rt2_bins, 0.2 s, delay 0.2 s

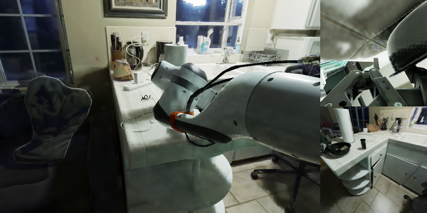R 481 -78 358, -55 -64 -53, 43 -77 48, 43. Camera 307 582 660, 57 -73 -38, -79 -62 1

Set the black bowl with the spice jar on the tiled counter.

0 140 141 151 128 127 129 47
